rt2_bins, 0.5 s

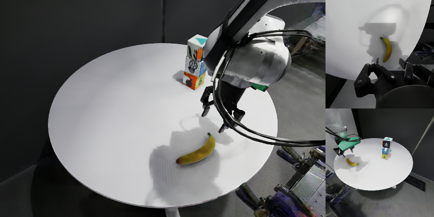R 478 45 142, 8 25 -97, -100 7 -6, 72. Camera 215 473 679, 55 -45 -70, -64 -77 1

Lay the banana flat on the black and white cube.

0 126 131 115 126 131 131 37
